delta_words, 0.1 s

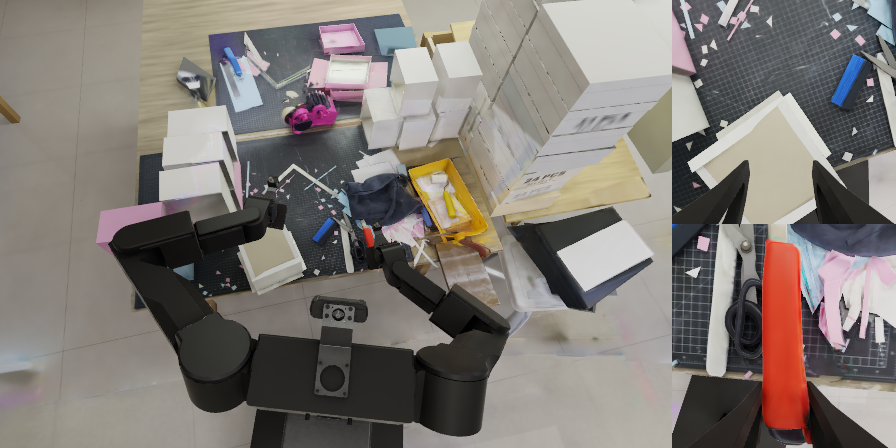R 148 1189 495, -11 93 36, 97 2 25, 31. L -167 1066 561, 7 95 32, 98 -1 -18, 46. Camera 1266, 1 89 46, 100 -2 0

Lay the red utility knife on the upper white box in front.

R left 9 up 17 away 4 tipaway 1 tipleft 7 close 12 L right 10 up 6 tipaway 1 cw 1 tipright 7 close 1
